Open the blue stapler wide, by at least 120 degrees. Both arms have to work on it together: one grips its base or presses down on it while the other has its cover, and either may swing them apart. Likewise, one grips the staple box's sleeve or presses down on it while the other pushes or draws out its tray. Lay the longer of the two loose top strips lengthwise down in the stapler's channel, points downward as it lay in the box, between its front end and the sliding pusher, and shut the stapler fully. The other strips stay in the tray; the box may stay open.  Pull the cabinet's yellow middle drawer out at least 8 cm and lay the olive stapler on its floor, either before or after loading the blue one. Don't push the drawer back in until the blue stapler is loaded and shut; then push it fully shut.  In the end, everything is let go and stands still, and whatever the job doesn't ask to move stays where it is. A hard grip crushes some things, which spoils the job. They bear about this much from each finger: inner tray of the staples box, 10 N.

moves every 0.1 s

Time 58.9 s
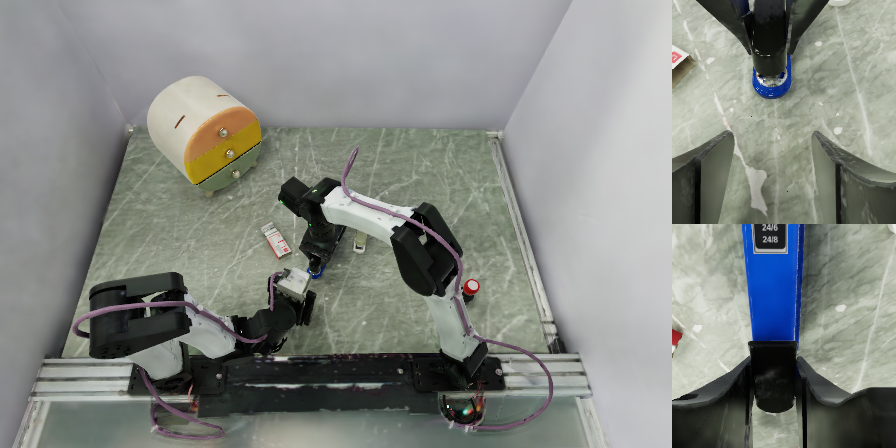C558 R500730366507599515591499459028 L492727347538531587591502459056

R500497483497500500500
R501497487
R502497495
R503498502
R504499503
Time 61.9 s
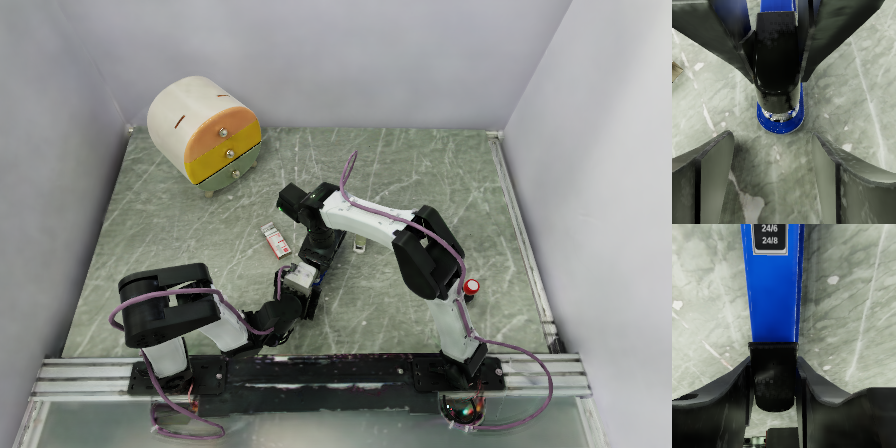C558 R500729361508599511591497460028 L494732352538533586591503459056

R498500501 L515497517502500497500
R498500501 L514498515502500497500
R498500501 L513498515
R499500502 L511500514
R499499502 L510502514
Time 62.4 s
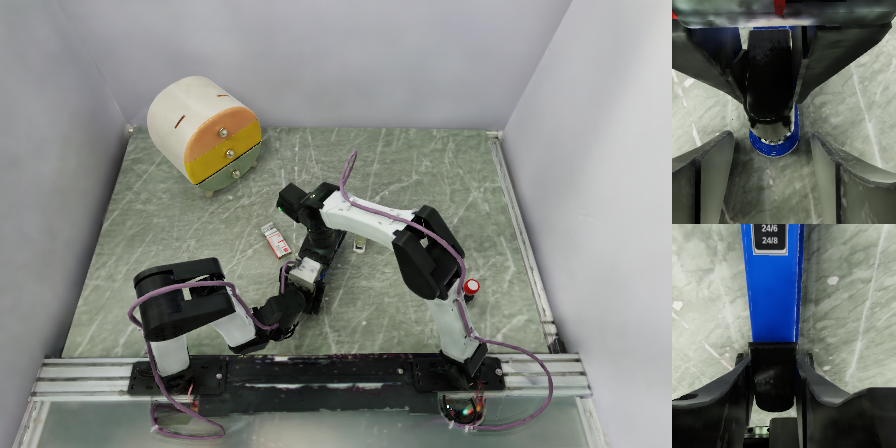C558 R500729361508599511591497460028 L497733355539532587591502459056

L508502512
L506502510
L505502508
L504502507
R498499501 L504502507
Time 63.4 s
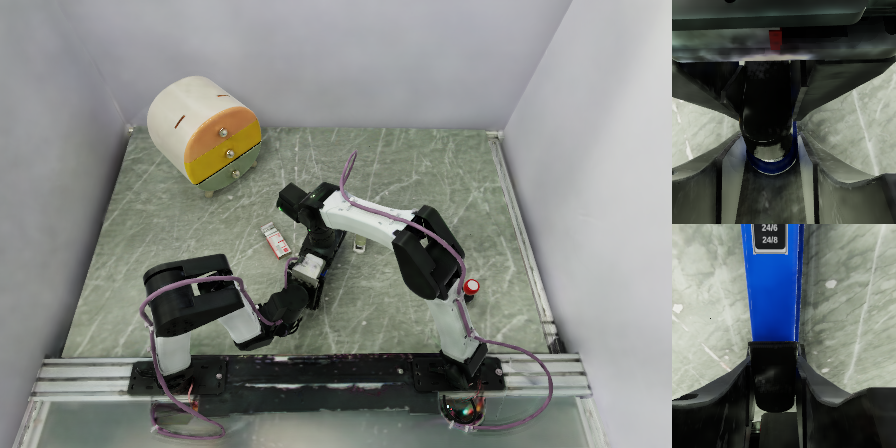C558 R500729361509599512592497460028 L499733358539530587591501459037

R498500499 L499502500499500501464
R498500498 L499502500
R498500498 L499502500
R498500498 L499502500
R498500498 L499502500
R498500498 L499502499
R498500498 L499502499
R498500498 L499502499
R498500498 L499502499
L499502499
L499502499
L499502499
L499502499
L499502499
R499500499499501501506 L499502499
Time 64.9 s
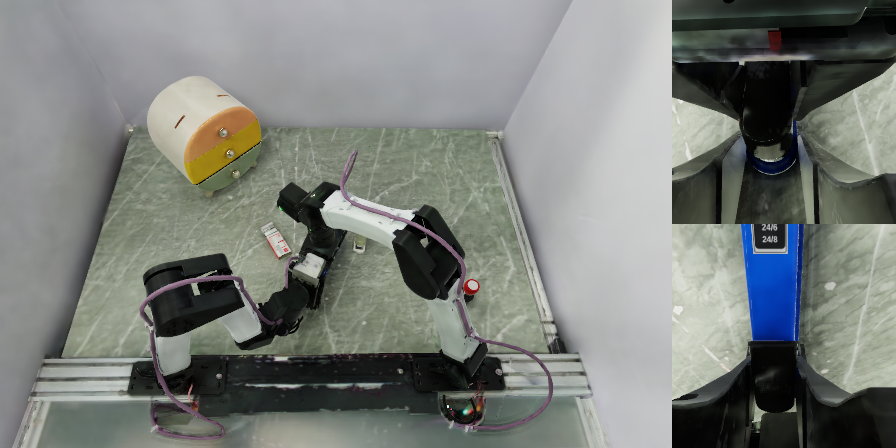C558 R500729362509599512592497460028 L499733358538531587591501459037

L499502499
L499502499
L499502499
L499502499
R500493501 L499501499
R501486502501500500500 L499502499
R502477506 L499502500
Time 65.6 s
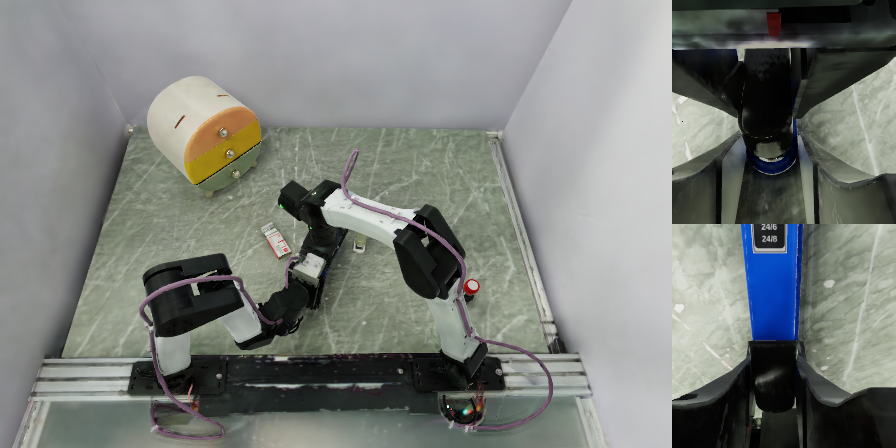C558 R500728362508599510591497459028 L499733358539531587591502459037

R504471509503500499500 L499501500
R507464515504500498500 L499502499
R509462520505499498500 L499502499
R512462526506499498500 L499502499
R514466531507499498500 L499502499
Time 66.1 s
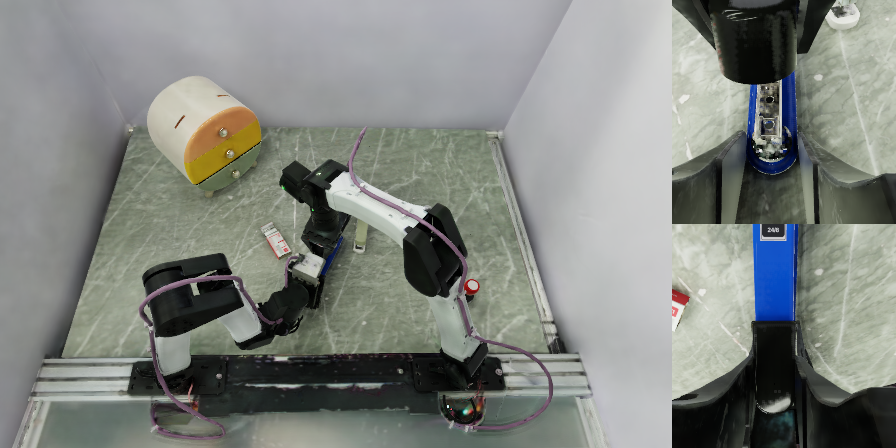C558 R502715366507599511591498459028 L499732358538531587592501460037

R516472535507499497500 L499502499
R519478539507499496500 L499502499
R521487543506498494500 L499502498
R522495544506497493500 L500502498
R523502546506497492500 L500502498
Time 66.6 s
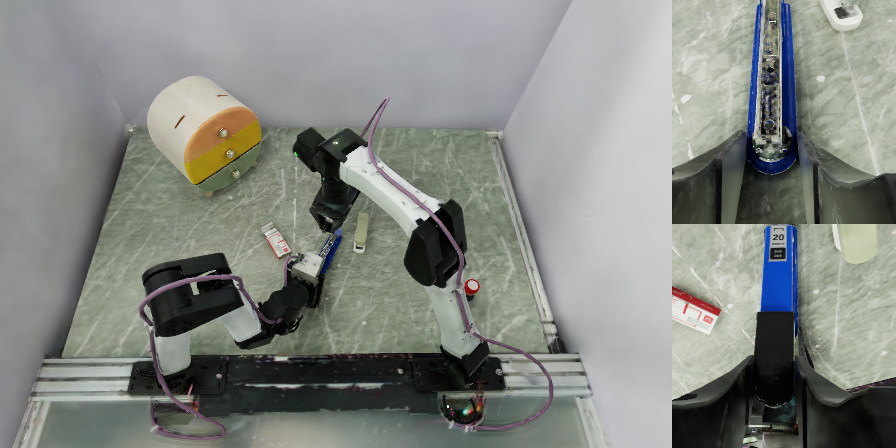C558 R506705377505599513590501457028 L498733359538531587592500460037

R525507549507496492500 L499502499
R527512552508496492500
R528518555508496491500
R527524555509496491500
R527531555509496490500
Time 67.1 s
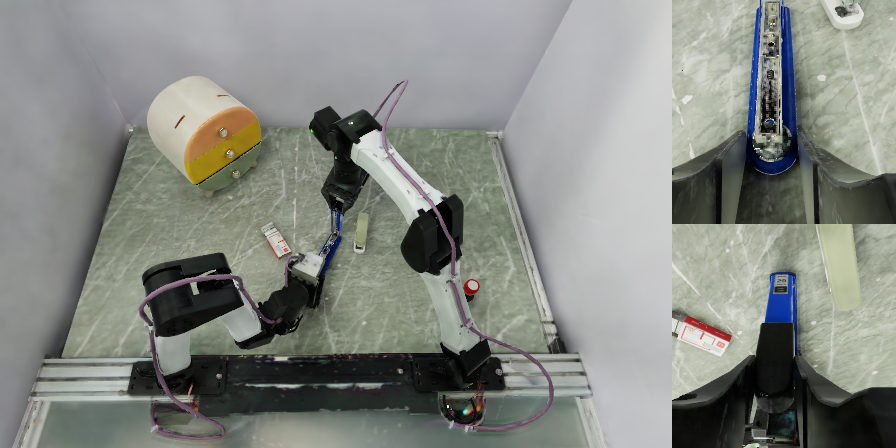C558 R512703389504599516590503457028 L498733359538531587592502460037

R522532545508496490500
R520538543507496489500
R519541539506497488500
R518543538506497488500
R518546537506497488500
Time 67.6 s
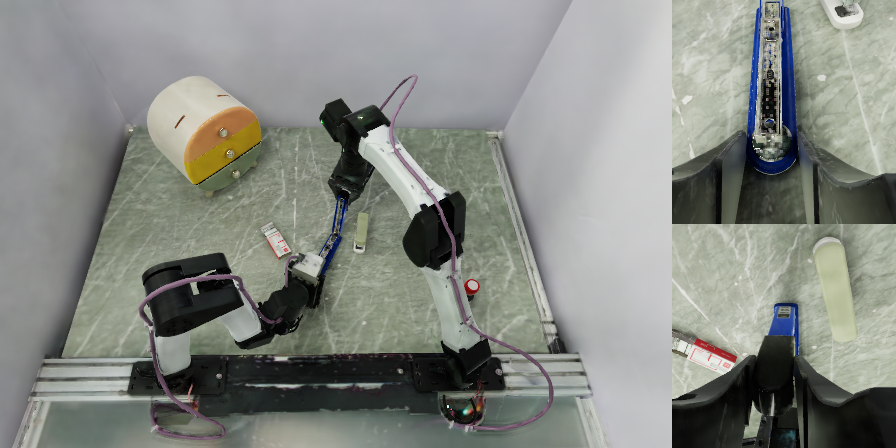C558 R515704396503598520590506457029 L498733359538531587592502460037

R517548534505497488500
R515548529503497488500
R513548525502497488500
R511548521501496489500
R510548518500496489500
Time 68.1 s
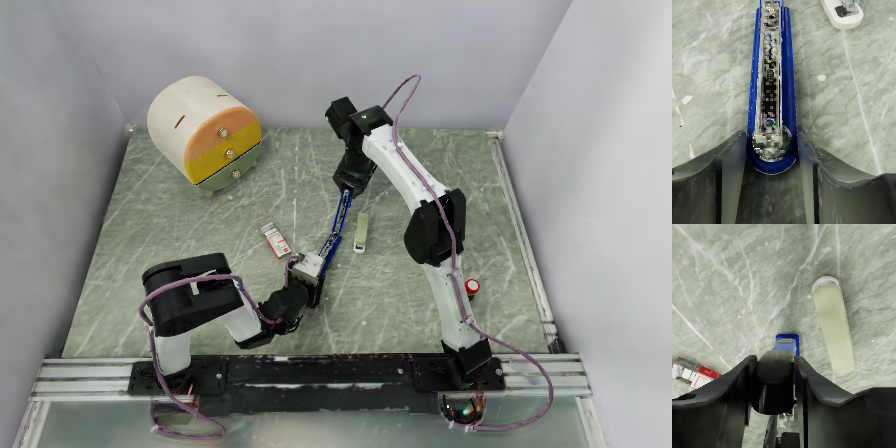C558 R518707403506597525589506456029 L498733359538531587592502460037

R509547515499496490500
R508546512498496490500
R507545510498496490500
R506543508497496491500
R506542506497496491500
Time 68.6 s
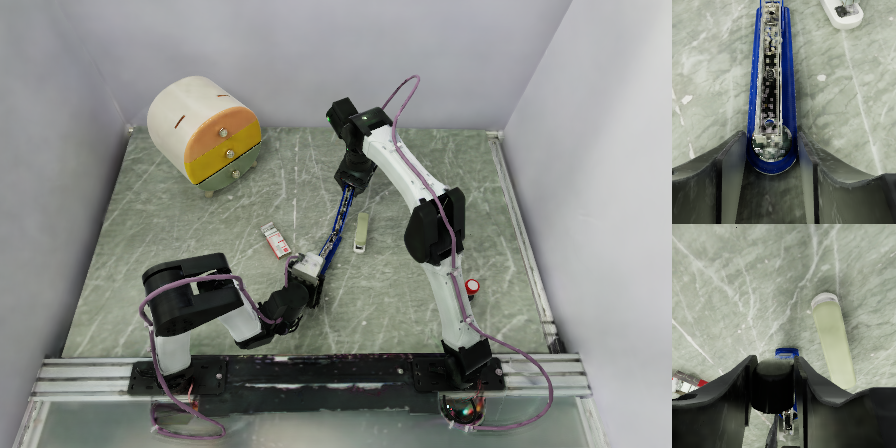C558 R519709406508596528589506456028 L498733359538531587592502460037

R505541504496496492500
R505540503496496492500
R504539502496496492500
R504535500495496493500
R502530496494497494500
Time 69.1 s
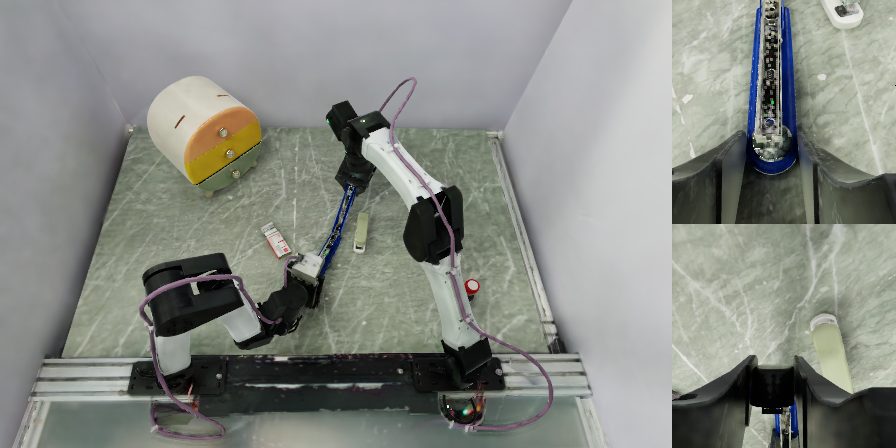C558 R521713409511595531590503457028 L498733359538530587592501460037

R501525492493497495500
R499519488493498497500
R498515486493498498500
R498514486493498498500
R497513485493498498500
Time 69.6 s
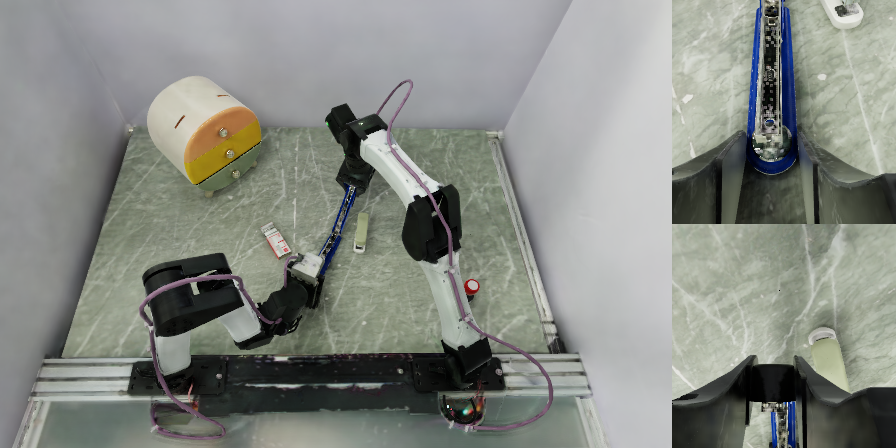C558 R521716411513594531591501458028 L498733359538530587592501460037

R497512486493498499500
R497511486493499499500
R497511486493499499500
R497511486493499499500
R496510485493499499500
R496510485493499500500
R496509485493499500500
R496509485493499500500
R496509485493499500500
R496509485493499500500
R497506488493499500500
R498504492493499500500
R498502495493499500500
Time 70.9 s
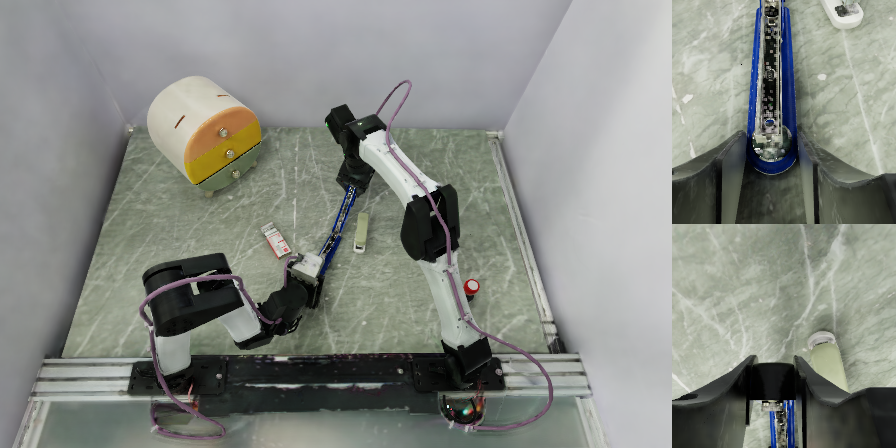C558 R522717411515594530591500458027 L498733359538530587592501460037

R499498498494499500500
R498495496495499501500
R497492494496499502500
R498491493497499502500 L501500500501500501516
R497490493498499502500 L501500500501500501516
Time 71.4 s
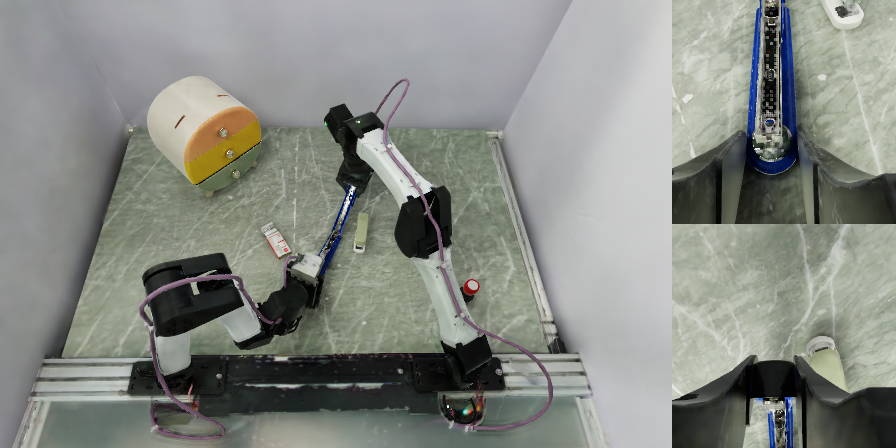C558 R521719412515595526591497458027 L499733358539530587591501459043

R497490493498499502500 L501499500501500501515
R500488497 L498500502
R502486501 L497500503
R503487504504500500500 L497500503
R503489505504500499500 L497500503
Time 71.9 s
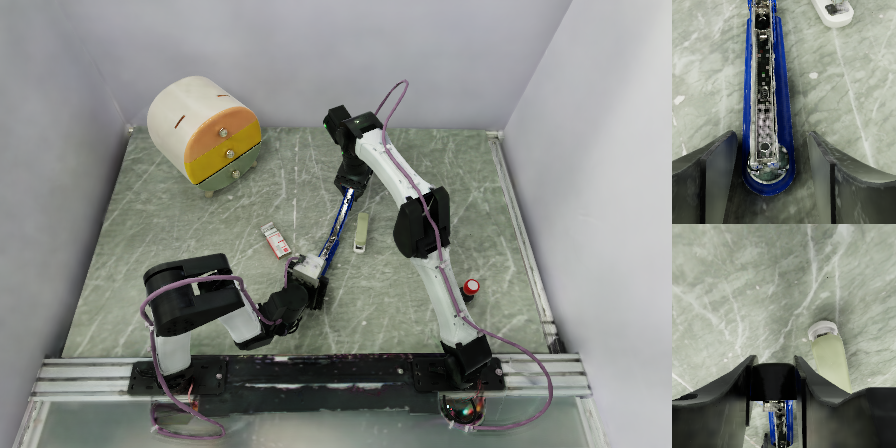C558 R520719409513597522591497459027 L499733358540530586590501457051

R503490505504500499500 L495488498
R503490505504500499500 L493476494
R503491505504500499500 L488463490499498501500
R503492504503500500500 L486452489500499500500
R502492503 L480447498498501499500
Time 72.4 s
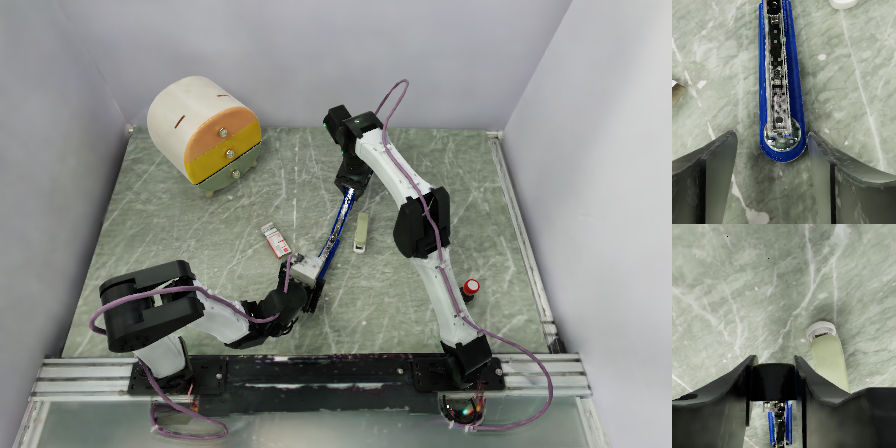C558 R520719409514597522591496459027 L494728354538538584590507456051

R502492503 L474450507496503500500
R502493503 L476461509495505502500
R502493503 L476468516492508505500
R501495503 L482469519490513506500
R500497502 L495466518495512501500
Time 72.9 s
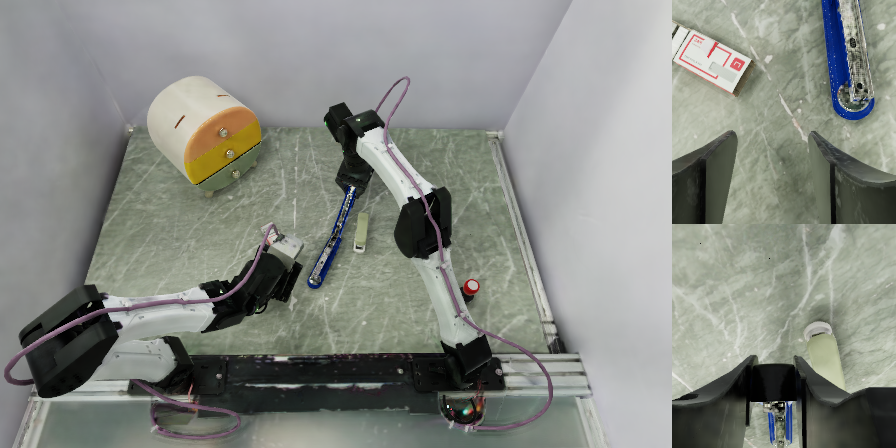C558 R521717410514596524592497460027 L478723357532557576588512454051

L498464523496513500476
L501466524495517502476
L498464536494517503483
R498501500 L495464545494517504500
R498502500 L498470544494519505500
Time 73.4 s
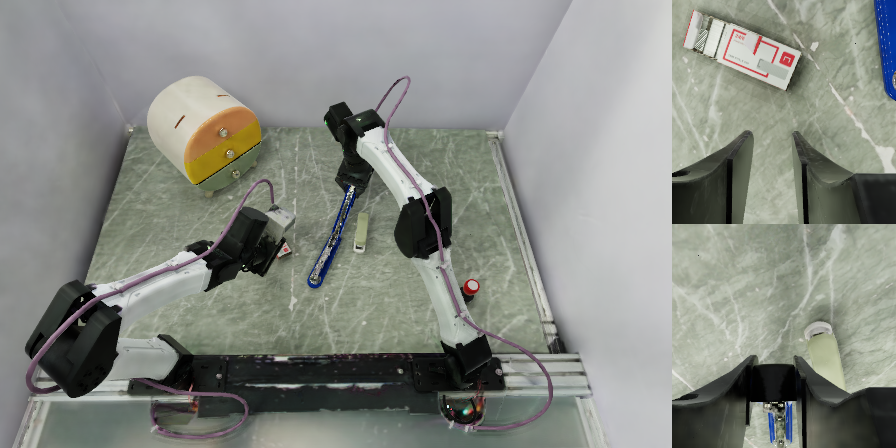C558 R521717410514596525592497460027 L470721364530574560582512444028

R498502500 L499474543494521506500
R499502500 L500476546495520507500
R498502500 L500477550495520507500
R498502500 L504481554496519507500
R498502500 L506486557497518507500
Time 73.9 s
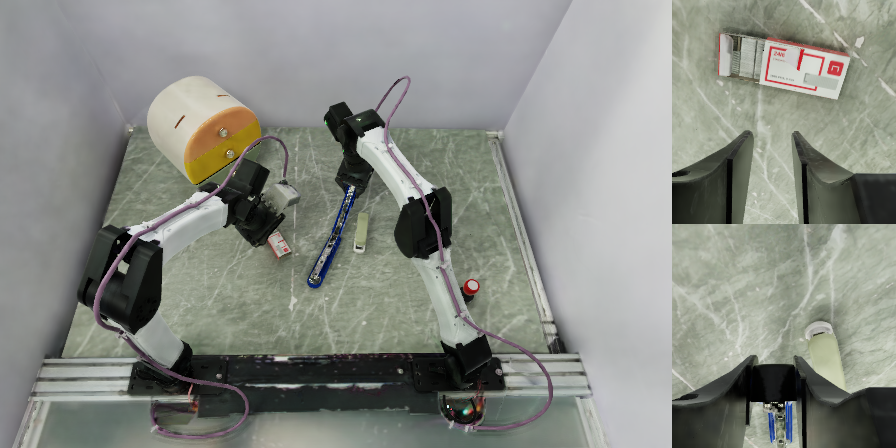C558 R521717410514596524592497460027 L464722376526591534568508427028

R499502500 L508486546501514504500
L509490541501512502500
L509491537502510501500
L511491542503508500500
L510489538506506498500
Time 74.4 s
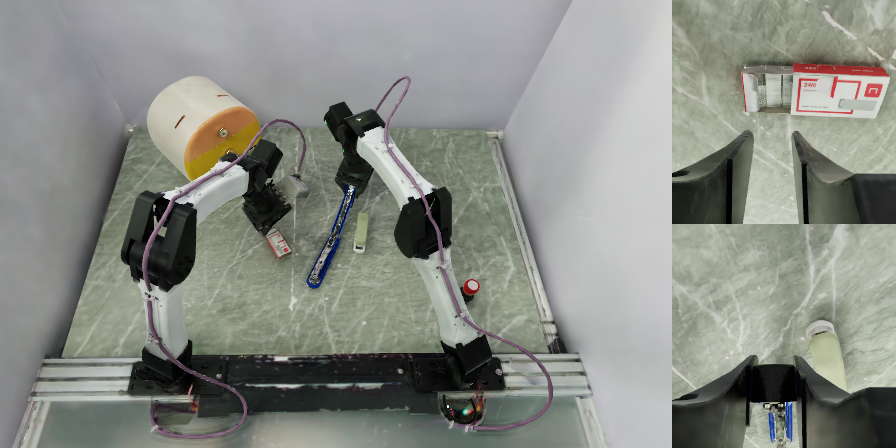C558 R520717410513596524592498460027 L464728386518597514556502417028

L509490530507504497500
L508488525509503496500
L509489527510502495500
L510489528511501494500
L511489529511501494500
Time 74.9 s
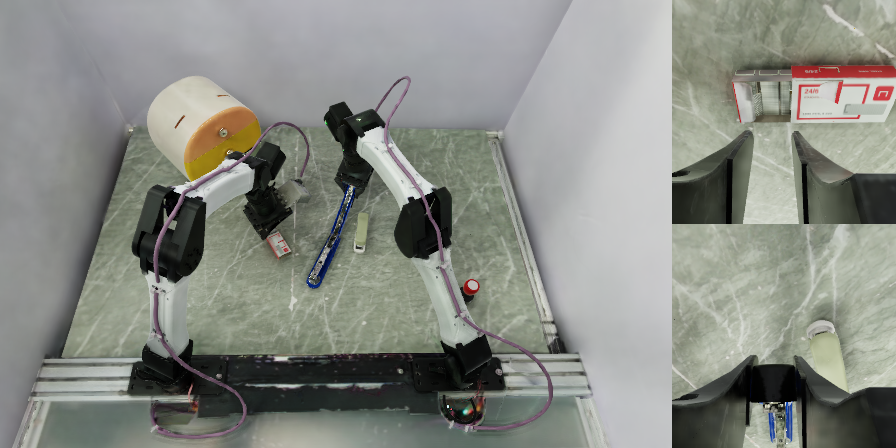C558 R520717410513596524592498460027 L463732385515599507554498416028

L511485531512500493500
L512483531513500493500
L512483531513500493500
L512484531513500493500
L512486531513500493500
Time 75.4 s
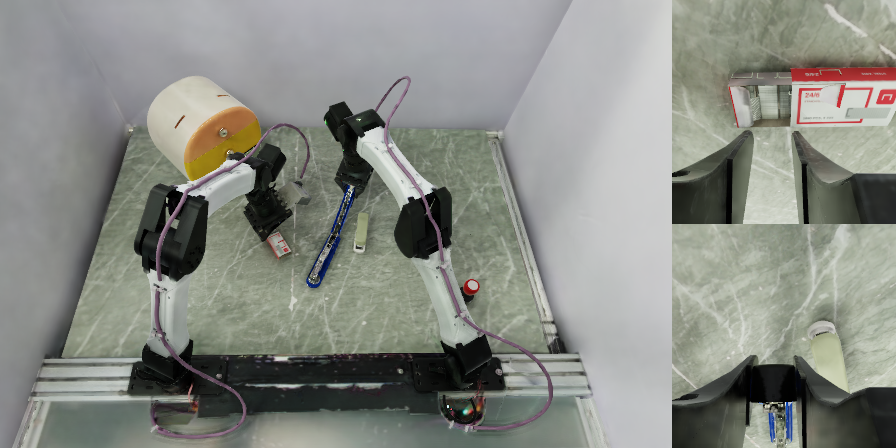C558 R520717410513596525592498460027 L463733384514599505554497416028

L512487531512500493500
L512485531513500493500
L512484531513500493500
L512482532514500493500
L512481532514500493500
L512481532514500493500
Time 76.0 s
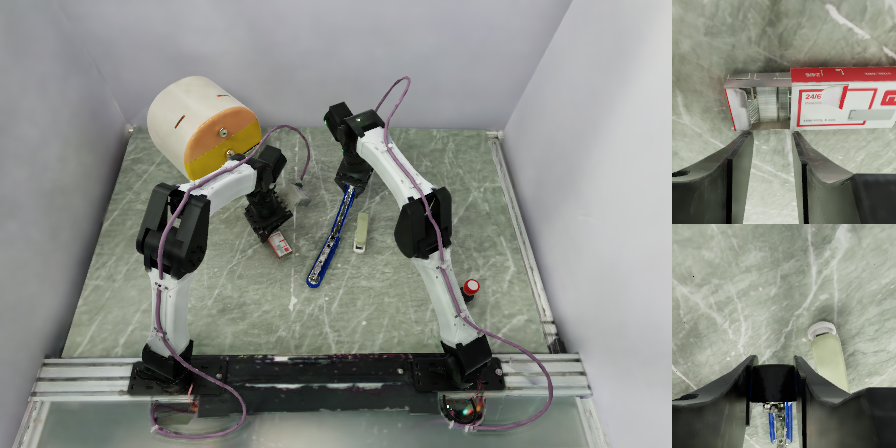C558 R520717410513596525592498460027 L463734384514599504554496416028

L512481532514500493500
L512483530513500493500
L510486525512500494500
L508489518509501495500
L506491511506501496500
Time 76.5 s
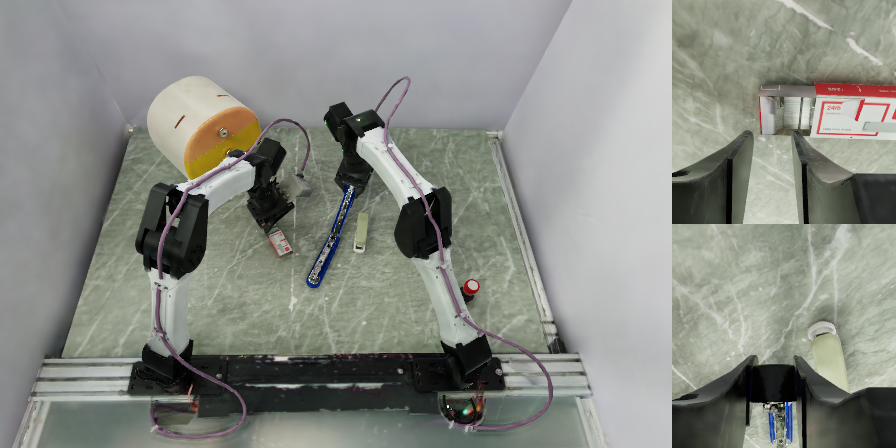C558 R520717410513596524592498460027 L465732391517598513554501416028

L504492507504501497500
L503492504503500498500
L502493502
L501495500
hold
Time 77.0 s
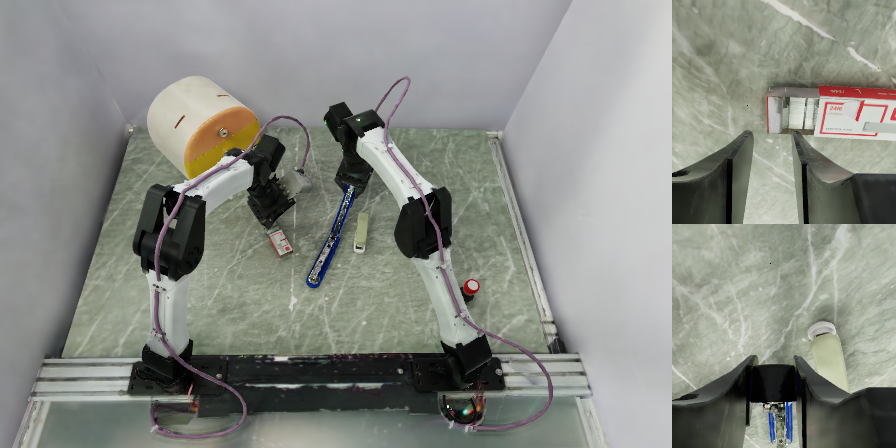C558 R520717410513596524592498460027 L466730393520597516554503416028

L500501498
L500502498
L500502498
L500502498
L499502498
L499502498
L499502498
L499502498
L499502498
L502500501500502501500
L504499503500503500500
L505497505501504500500
L506498506501505500500
L505502503500505501500
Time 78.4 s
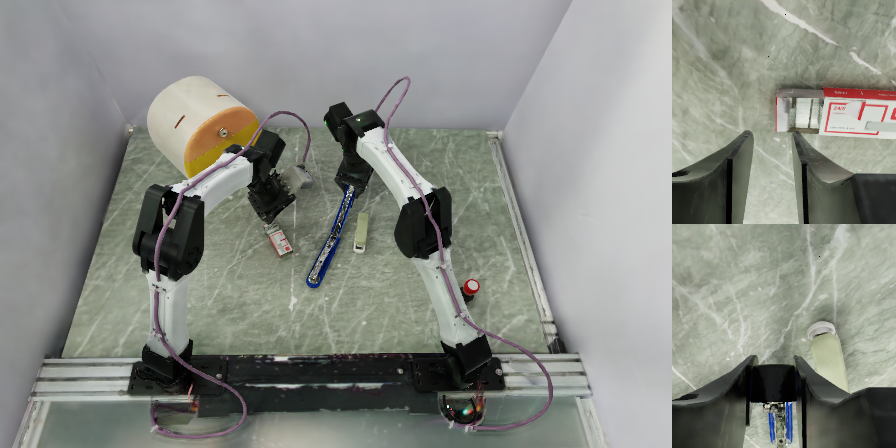C558 R520717410513596524592498460027 L467727395521596519553505415028

L504505500499504501500
L503508498498504501500
L502511496497503501500
L502513496496503501500
L502515496496503502500
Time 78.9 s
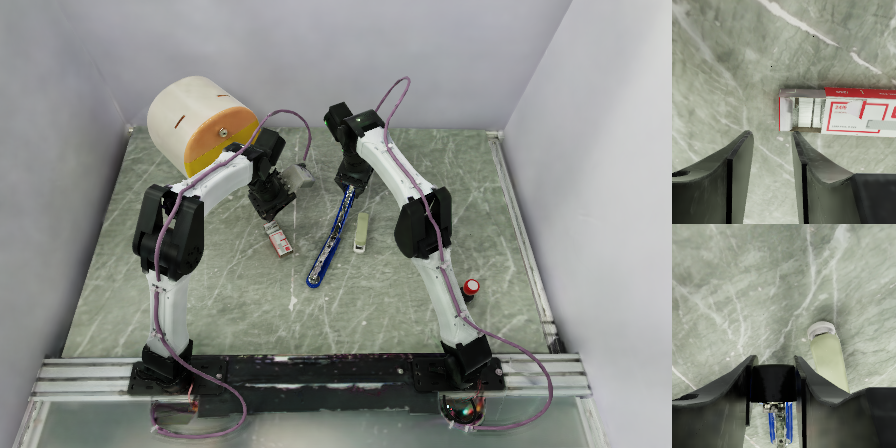C558 R520717410513596524592498460027 L467726395521596519551506414028

L502517496495502502500
L502516496496502502500
L502515496496502502500
L502513497497502501500
L502512497497502501500
L502512497497502501500
L502512497497502501500
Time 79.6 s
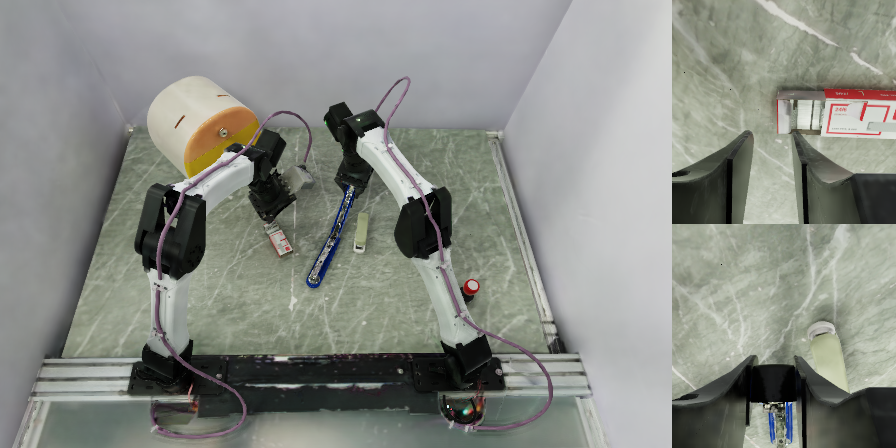C558 R520717410513596524592498460027 L467728395521596517551505414028

L502511497497502501500
L502507497
L502502499
L502499499
hold
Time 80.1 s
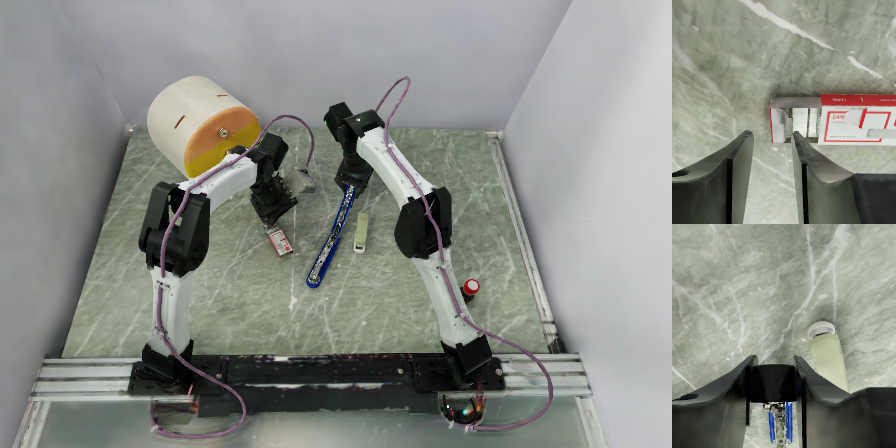C558 R520717410513596524592498460027 L467731394520597514549503413028

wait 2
L500500500
L500502500
L499504499499500501500
L499505499
L499507499
L499508498498500501500
L499509498
L499510498
L499510498498500501500
L499510498
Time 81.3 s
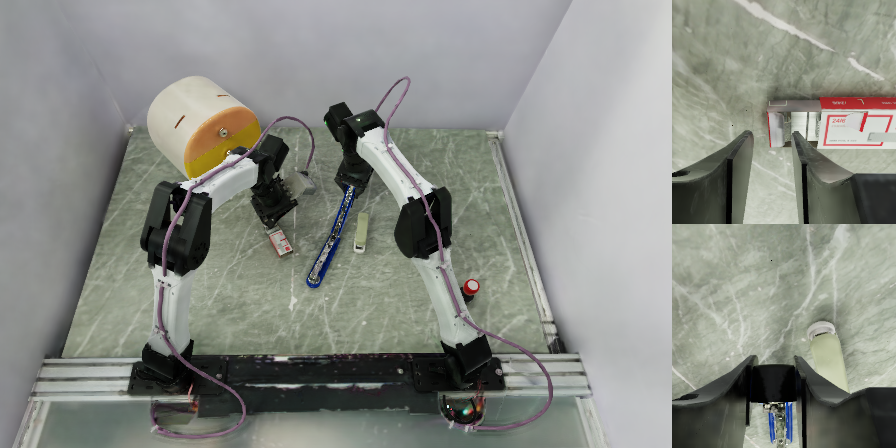C558 R520717410513596524592498460027 L467732394520597513549501413028

L499509498
L499507499
L499506499
L499505499
L499505499
L499505499
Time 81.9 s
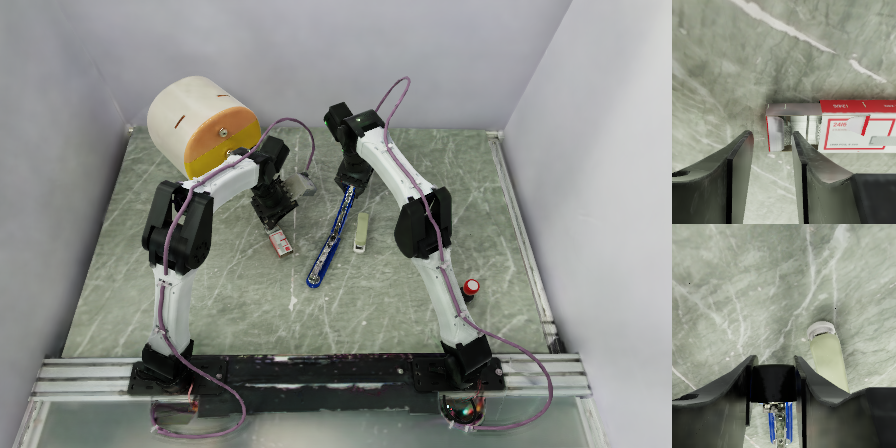C558 R520717410513596524592498460027 L467733394519597512549501413028

L499504499
L499504499
L499503499
L499503498
L499503498
L499503498
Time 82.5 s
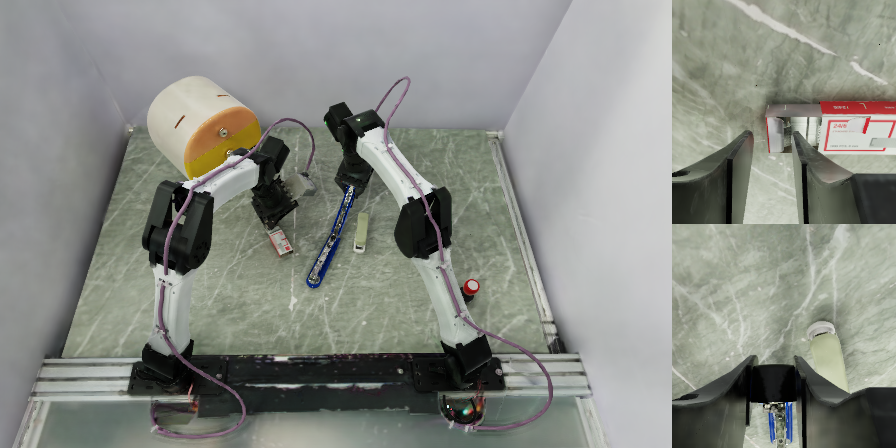C558 R520717410513596524592498460027 L467734394520597512549501413028

L499503498
L499502498
L499502498
L499502499
L499501499
L499502498
L499501498
L499501498
L499501499
L499501499
L499501499
L498501500
L498502501500499502500
L497501502
L496501503501499503500
L496500504502499503500
L496500505502499503500
L496499505502499503500
L496499505503499503500
L496498506503499503500
L496498506503499503500
L496497507503499503500
L496497507504499503500
L495496508504499503500
L495495508504499502500
L495494509505498502500
L495493509505498502500
L495492510505498502500
L495491511506498502500
L495489511506498502500
L495487511507498502500
L496484512507498502500
L496482512508498501500
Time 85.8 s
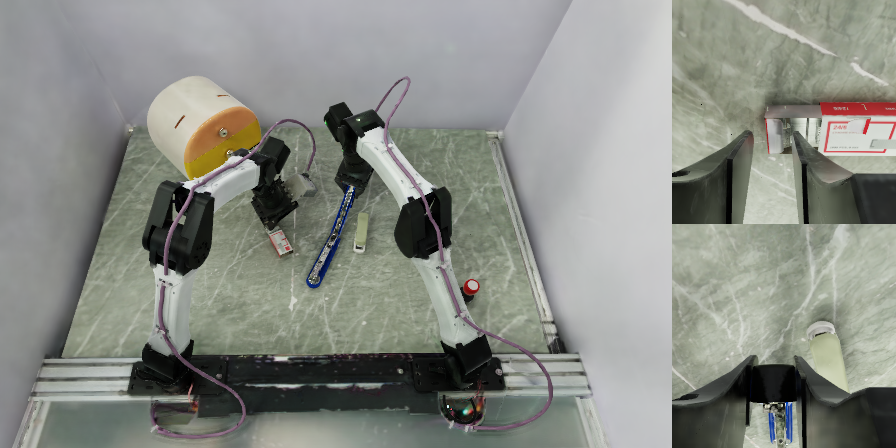C558 R520717410513596524592498460027 L467734394519597513549502413028

L496482512508498501500
L496482512508498501500
L496482512508498501500
L496482512508498501500
L496482512508498501500
L496482512508498501500
L497483511507498501500
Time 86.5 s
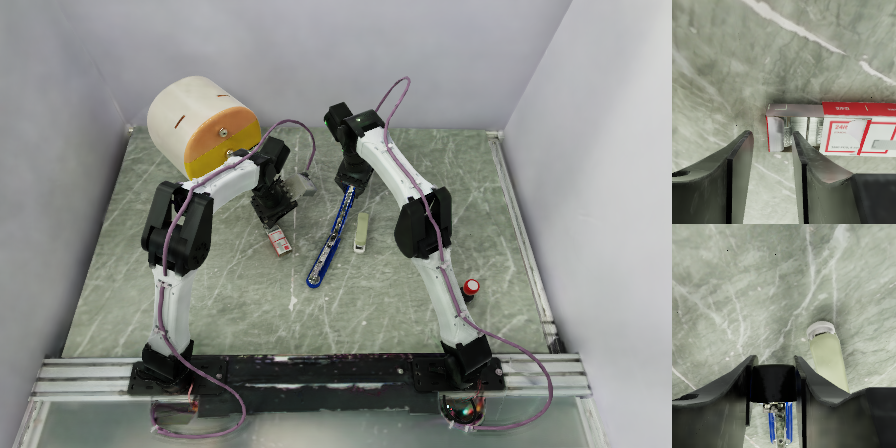C558 R520717410513596524592498460027 L466733395516597516549506413028

L499484509505499500500
L501487506503500498500
L502490504
L502493503
L503495502
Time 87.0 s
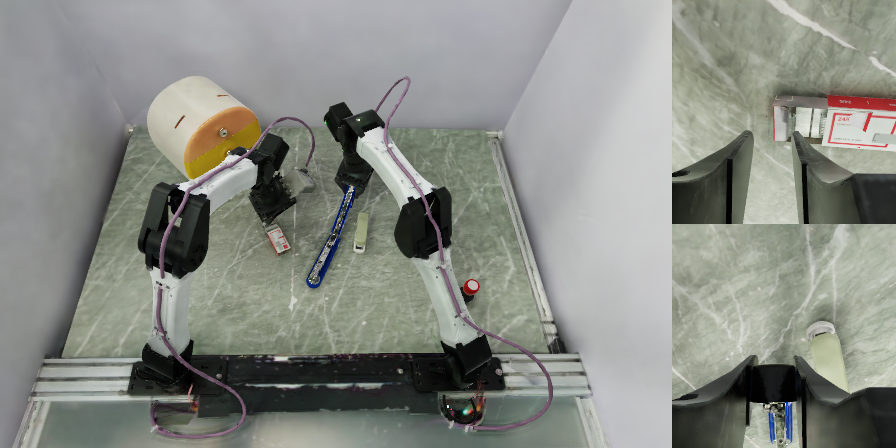C558 R520717410513596524592498460027 L466731396516597520550510414028

L504496502
L504497501
L503497501
L502500499
L501501498
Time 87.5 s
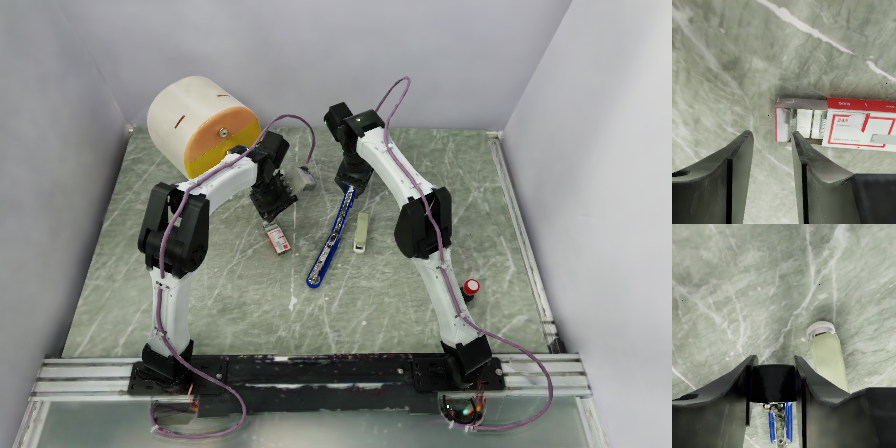C558 R520717410513596524592498460027 L467729397517596520550509414028

L500501498
hold
hold
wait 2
L499502500500500501506
L499503500500500501506
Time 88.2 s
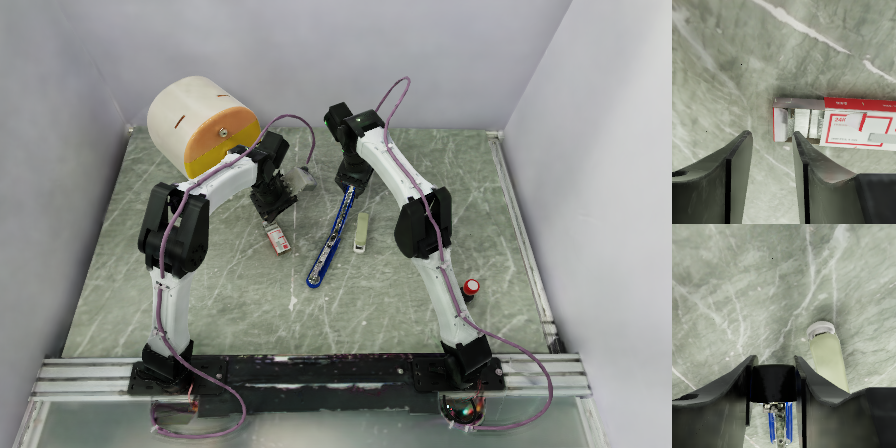C558 R520717410513596524592498460027 L467729397518596520550509414031

L499505499499500501505
L499506499
L499508499
L499510498498500502500
L498512498497500502500
L498513498497500502500
L498515497497500502500
L498517497496500502500
L498518497496499503500
L498520496496499503500
L498521496495500503500
L497522496495499503500
L497522496495499503500
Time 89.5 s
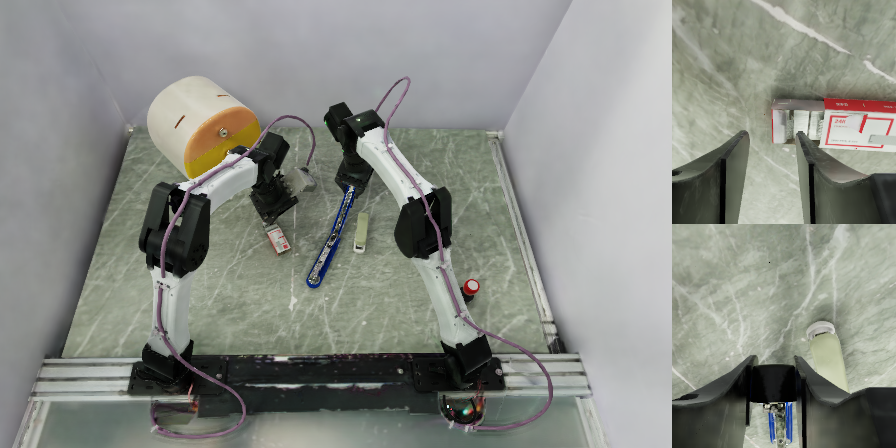C558 R520717410513596524592498460027 L467731396517597519549508413034

L498520496496499503500
L498517497496499502500
L498517497496499502500
L497517497496499502500
L498517497496500502500
L498515497497500502500
